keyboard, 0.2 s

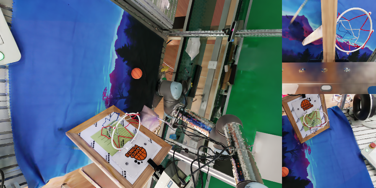R 379 255 -431, 11 94 32, -9 -32 94, 17. Camera 579, 74 58 -33, 62 -79 0

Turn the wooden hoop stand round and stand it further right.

> d4 w4 q2 x17
